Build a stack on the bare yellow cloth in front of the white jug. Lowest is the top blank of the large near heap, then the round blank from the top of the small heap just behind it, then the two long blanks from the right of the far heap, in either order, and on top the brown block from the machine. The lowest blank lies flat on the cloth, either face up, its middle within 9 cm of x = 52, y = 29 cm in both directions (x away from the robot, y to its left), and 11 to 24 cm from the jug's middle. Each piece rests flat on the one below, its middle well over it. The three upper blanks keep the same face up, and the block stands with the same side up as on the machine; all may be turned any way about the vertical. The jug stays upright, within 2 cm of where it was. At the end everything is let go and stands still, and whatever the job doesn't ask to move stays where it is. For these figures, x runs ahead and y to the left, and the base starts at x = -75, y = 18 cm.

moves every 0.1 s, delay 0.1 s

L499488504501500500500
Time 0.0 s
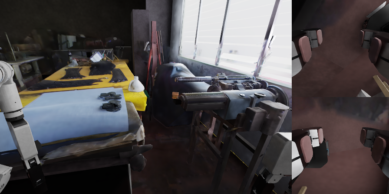C523 R610632327500600500600500493101e673555287 L388631350502600491575492434102e360587323 E500523

L498478506502500499500
L497461513505499498500e482461501
L496448519508498498500e478448499
L492447524509497499500
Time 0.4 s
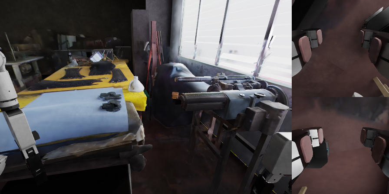C523 R610632328500600500600500493101e673555287 L388618354504600496575494434102e357577324 E500523

L494451526510498498500
L494468528510498497500e486476493
L494483530511497496500e482490491
L490494536513495495500
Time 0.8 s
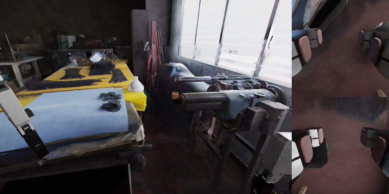C523 R610632328500600500600500493101e673555287 L387600367509599512578501438102e352564323 E500523

L489499544515494494500
L486501551517492492500
L484502555519491490500
L483503558520491490500
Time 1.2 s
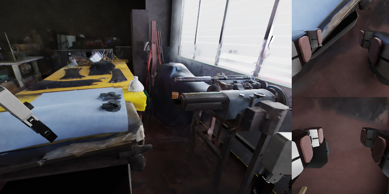C523 R610632328500600500600500493101e673555287 L383598389518591538585505448102e344572317 E500523

L483504559520490490500e495554481
L484505556519490490500e504557483
L485506554518491490500
L488507546515492491500
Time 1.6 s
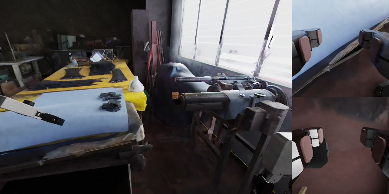C523 R610632328500600500600500493101e673555287 L376597416523570568593505464102e343594310 E500523

L490508539513493492500
L498506527509496494500
L501506516505498496500e517519496
L500505507
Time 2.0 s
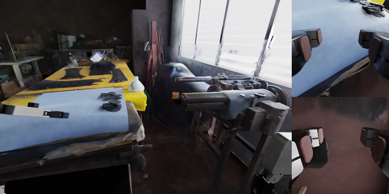C523 R611632327500600500600500493101e673555287 L373598431523555580596500472102e358612310 E500523

L499504500
L501503499
L500503499
L500502499
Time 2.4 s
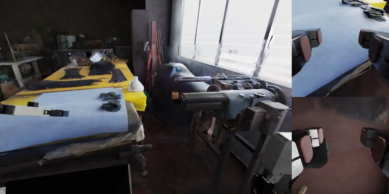C523 R610632328500600500600500493101e673555287 L372597433523553582596500473102e359613309 E500523

hold
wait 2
R500493500e500493500 L500493500e500494500
R500486500e500486500 L500487500e500487500
R500483501e500483500 L500483500e501483498
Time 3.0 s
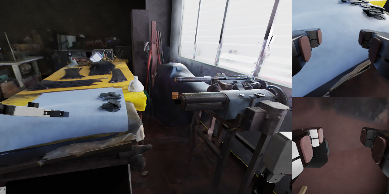C523 R611630327500600500600500493101e673553287 L372597432523553581596500473102e359612310 E500523

R500483501e501483501 L500482500e503481495
R500482499e501482501 L500482500e503479495
R500483500e501483501 L500483501e503480493
R500482501e501481501 L500482500e503479493
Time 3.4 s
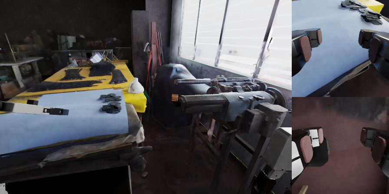C522 R612628330500600500600500495101e675552290 L372595430522553582597500474102e361611309 E500523

R500483500e501482501 L499482500e503479494
R501483500e502483501 L499483500e504480492
R500482500e501482502 L500482500e504479492
R500483500e501482502 L501482500e503479494
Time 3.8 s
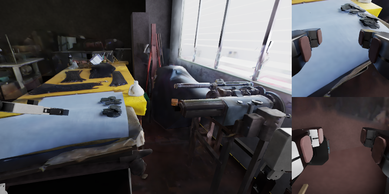C522 R611630330500600500600500495101e674553291 L370597429521553582597500475102e360612307 E500523

R500483501e501482502 L500482500e504480492
R500482500e501481502 L500483500e504478492
R500482499e501482502 L500483500e504479493
R500482499e501482501 L500482500e503479495
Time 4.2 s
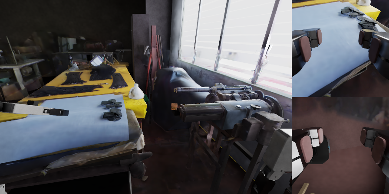C522 R613626328500600500600500494101e676549288 L374593430522554582597500474102e362608308 E500523

R500482500e501482501 L500482500e502480496
R500483501e501482501 L500482500e503481494
R500482500e501481501 L500482500e503479494
R500483501e501483502 L500483500e504480492
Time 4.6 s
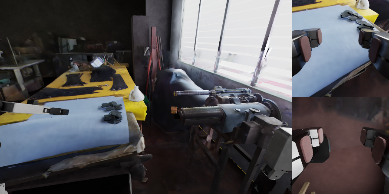C523 R612629326500600500600500494101e675553287 L372596427522553582597500474102e361612305 E500523

R500482501e501482502 L499483500e504479492
R500490500e501489501 L499490500e503487494
R500497500e502497502 L500497500e504494492
Re502499502 Le504496491
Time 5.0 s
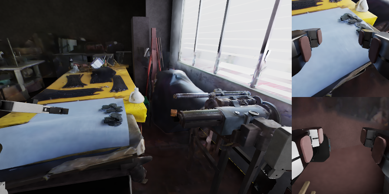C522 R611630331500600500600500495101e674553291 L372596432522553582597500474102e360612310 E500523

Re501498501 Le503496494
Re501499501 Le502497496
Le502497496
Le503498496
Le502498496
Le502497496
B503496500
B505492500
B508488500
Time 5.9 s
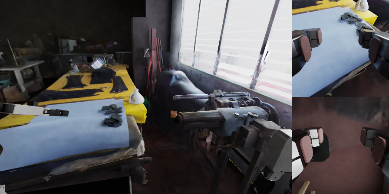C522 R610629328500600500600500495101e674553289 L371597429522553582597500474102e359612307 E500523

B510485500
B511484500
B511484500
B511484499
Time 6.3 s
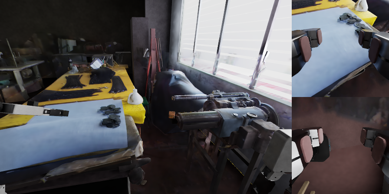C522 R611630330500600500600500495101e674554291 L371598430522553582597500475102e360613308 E500523

B511484500
B511484500
B511484500
B511484500
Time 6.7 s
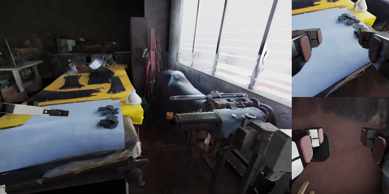C522 R613630329500600500600500496101e677553291 L372597427521553582597500475102e362612305 E500523

B511484500
B511484500
B511484500
B511484500
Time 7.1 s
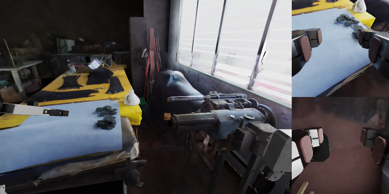C522 R616628333500600500600500496101e679552294 L375596432521553582597500475102e365611309 E500523

B511484500
B511484500
B511484500
B511484500
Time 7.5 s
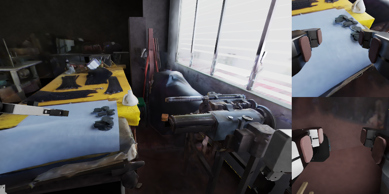C523 R614634333500600500600500497101e678557295 L372601428520553582597500477102e364616305 E500523

B511484500
B512484500
B512484500
B512484500
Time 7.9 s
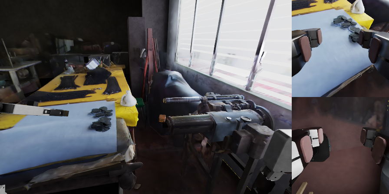C522 R614631331500600500600500495101e677554292 L373598430521553582597500475102e363613308 E500523

B511484500
B511484500
B511484500
B511484500
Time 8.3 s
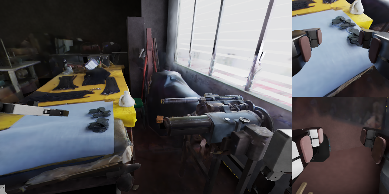C522 R612630330500600500600500495101e676554291 L372598430521553582597500475102e362613307 E500523

B511484500
B511484500
B511484500
B511484500
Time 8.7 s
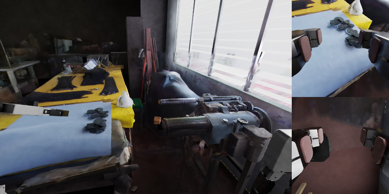C523 R614632329500600500600500496101e677555291 L373599428521553582597500475102e363614305 E500523

B511484500
B511484500
B511484500
B511484500
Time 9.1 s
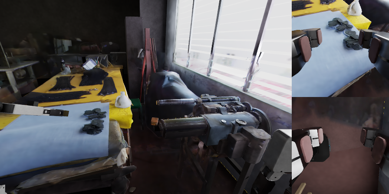C523 R612631331500600500600500496101e676554292 L372598430521553582597500475102e362613307 E500523

B511484500
B511484500
B511484500
B511484500
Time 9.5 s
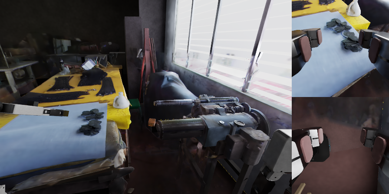C523 R607627328500600500600500494101e670550288 L368594429522553582597500474102e356609307 E500523

B511484500
B511484500
B512484500
B512484500
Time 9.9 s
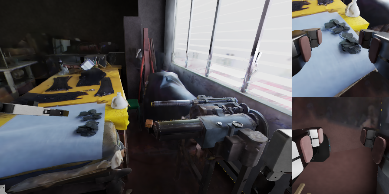C522 R614629333500600500600500496101e678552294 L374596431521553582597500475102e364612309 E500523

B512484500
B511484500
B511484500
B511484500
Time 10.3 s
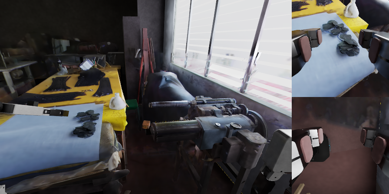C522 R617633332500600500600500496101e680556294 L375600429520553582597500476102e366615307 E500523

B511484500
B511484500
B511484500
B511484500
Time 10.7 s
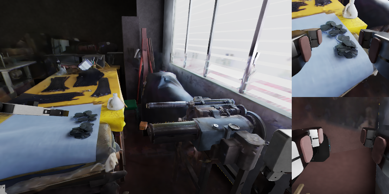C522 R612631332500600500600500496101e675554294 L371598430521553582597500476102e361613307 E500523

B511484500
B511484500
B511484500
B511484500
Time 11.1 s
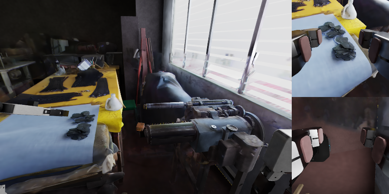C523 R614633331500600500600500496101e677556291 L374600429521553582597500475102e363615307 E500523

B511484500
B511484500
B511484500
B511484500
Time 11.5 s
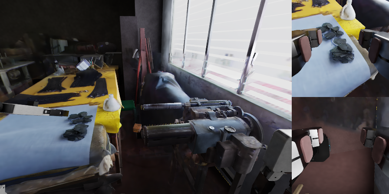C522 R608629328500600500600500494101e671552289 L369596430522553582597500474102e357611307 E500523

B511484500
B511484500
B512484500
B512484500
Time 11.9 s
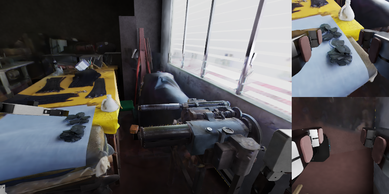C523 R612633329500600500600500496101e675556290 L371600427521553582597500475102e361615305 E500523

B512484500
B511484500
B511484500
B511484500
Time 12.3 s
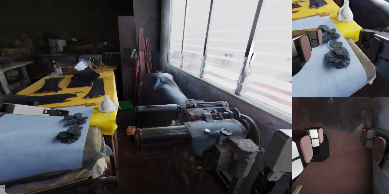C523 R611634329500600500600500495101e674557290 L370601428521553582597500475102e360616306 E500523

B508488500
B506492500
B503496500
hold
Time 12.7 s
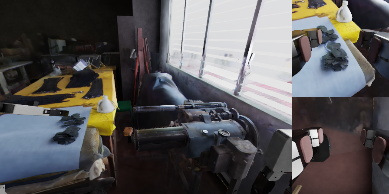C522 R612630328500600500600500495101e675554289 L372597427521553582597500475102e361613305 E500523

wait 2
L501503502501502500500
L501507503501504500500
L501515504501506499500
L502521506502509499500e502510492
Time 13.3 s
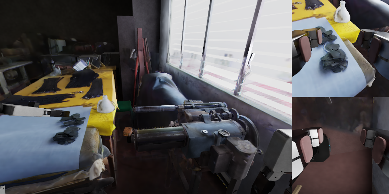C522 R612630328500600500600500495101e675554289 L373599428525552582595500470102e361614303 E500523

L501528508503512500500e500510491
L501530510504513499500
L503534510503514499500
L501535510503515499500
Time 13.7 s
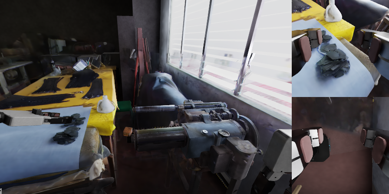C522 R612630328500600500600500495101e675554289 L375611432541547578588503452102e359617300 E500523

L501533510503514499500
L501530509503513499500
L502526508503512499500
L501522508503510499500
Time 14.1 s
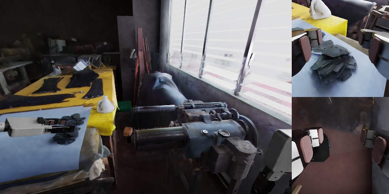C522 R612630328500600500600500495101e675554289 L376626436558543569575505434102e354613300 E500523

L500515506502507499500
L500509504500504499500
L500504502
hold
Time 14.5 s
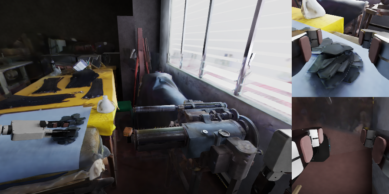C522 R612630328500600500600500495101e675554289 L377633438565541564568506427102e350604303 E500523

hold
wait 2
L499504503
L498510507501499500500
L499511505
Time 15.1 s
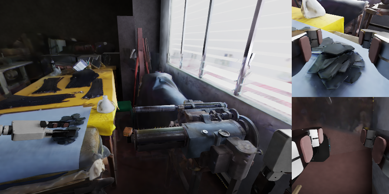C522 R612630328500600500600500495101e675554289 L376633439565541565569506427102e350603304 E500523

L500511502
L500509501
L500507500
L500505500
